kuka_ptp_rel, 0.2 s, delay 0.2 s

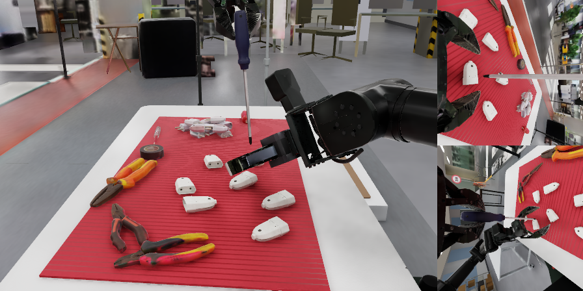R joints -75 -37 63 -85 141 -32 -73, 488 -2 318, -21 78 -59, -98 -19 9, 26. L joints -22 38 -50 -106 40 30 5, 486 9 50, 60 -58 -54, -70 -72 0, 86. Camera 483 787 395, 6 -93 -36, -100 -6 0

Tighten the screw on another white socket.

R: PTP_REL {A1 -2.23, A2 1.17, A3 2.78, A4 1.73, A5 -0.45, A6 2.18, A7 -0.48}
R: GRIP(0.0)
L: GRIP(86.3)
